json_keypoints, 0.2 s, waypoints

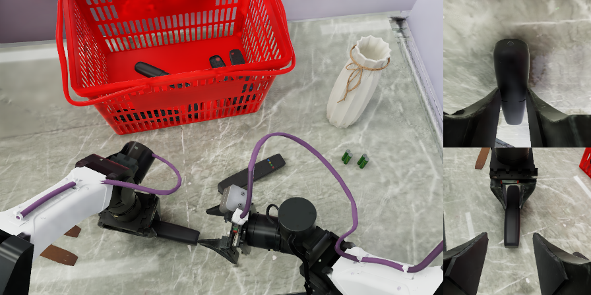R 222 27 120, 25 95 -20, 97 -25 1, 56. L 252 148 22, 0 0 -100, 97 -25 0, 32. Camera 14 0 870, 44 0 -90, -1 -100 0
{"right": {"points": [191.8, -86.4, 144.3, 185.3, 36.8, 119.4, 258.4, 17.6, 120.0]}, "left": {"points": [252.3, 148.1, 141.9, 277.1, 141.5, 21.8, 226.5, 154.5, 22.0]}}

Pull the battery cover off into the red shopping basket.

{"right": {"points": [194.8, -75.0, 148.9, 188.7, 48.2, 124.0, 262.0, 28.5, 124.3]}, "left": {"points": [252.3, 148.2, 188.9, 260.9, 145.8, 68.8, 241.6, 150.9, 69.0]}}
